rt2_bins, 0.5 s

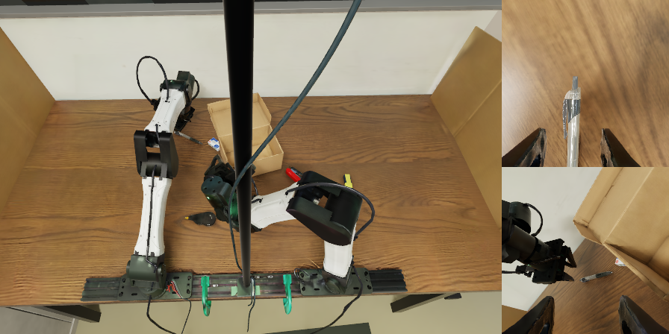R 321 67 165, 98 11 -19, -9 -58 -81, 41. L 567 248 59, 26 30 -92, 87 -49 9, 36. Camera -190 -2 907, 55 -2 -83, -2 -100 1

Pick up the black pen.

0 128 128 128 128 128 128 135 128 128 128 128 128 128 154
